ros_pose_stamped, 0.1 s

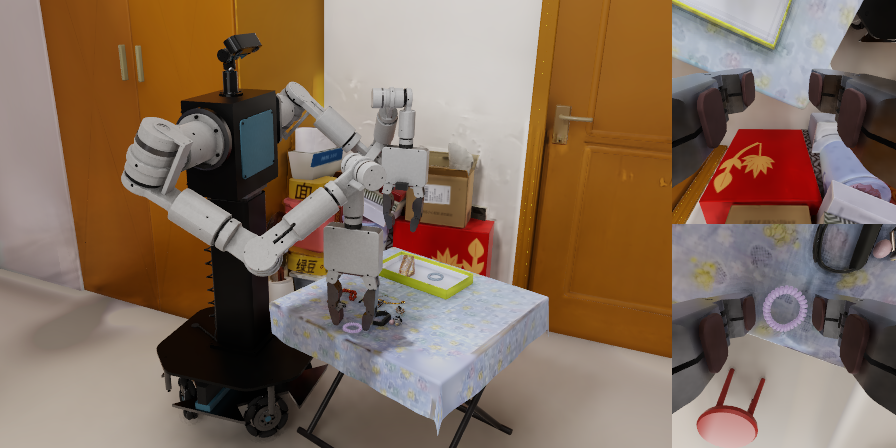R 461 -210 20, 1 0 -100, 100 -4 1, 74. L 457 340 111, 0 0 -100, -100 2 0, 71. Camera 946 -1676 873, -32 88 -34, 94 34 0
right_pose: {position: {x: 0.4611, y: -0.2096, z: 0.0199}, orientation: {x: 0.723, y: 0.691, z: 0.003, w: 0.002}}
right_gripper: {position: 0.0743}
left_pose: {position: {x: 0.4574, y: 0.3400, z: 0.1109}, orientation: {x: 0.699, y: -0.715, z: 0.001, w: 0.002}}
left_gripper: {position: 0.0710}

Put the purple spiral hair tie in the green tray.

right_pose: {position: {x: 0.4611, y: -0.2100, z: 0.0178}, orientation: {x: 0.724, y: 0.690, z: 0.004, w: 0.003}}
right_gripper: {position: 0.0729}
left_pose: {position: {x: 0.4596, y: 0.3378, z: 0.1121}, orientation: {x: 0.699, y: -0.715, z: 0.002, w: 0.001}}
left_gripper: {position: 0.0707}
